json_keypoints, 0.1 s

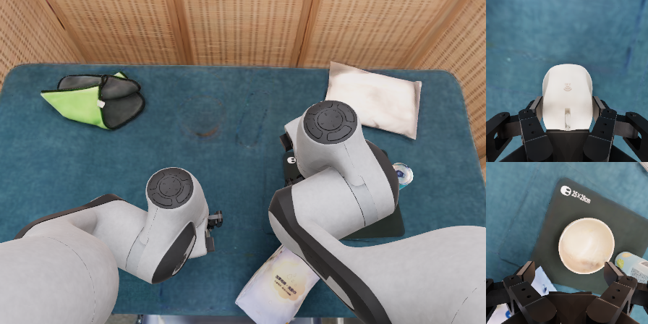R 469 -182 158, 8 -17 -98, 43 -88 19, 85. L 379 93 54, 0 0 -100, -17 98 0, 58. Camera 227 -11 868, 37 -1 -93, 2 -100 2
{"right": {"points": [459.5, -161.5, 275.8, 446.4, -135.8, 148.1, 491.2, -228.3, 167.8]}, "left": {"points": [378.7, 93.3, 173.6, 372.4, 131.5, 53.5, 386.0, 54.6, 53.7]}}

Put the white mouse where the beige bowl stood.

{"right": {"points": [459.7, -161.4, 275.7, 446.4, -135.7, 148.0, 491.4, -228.4, 167.8]}, "left": {"points": [411.4, 96.6, 178.0, 407.7, 115.5, 58.0, 414.3, 78.0, 57.9]}}
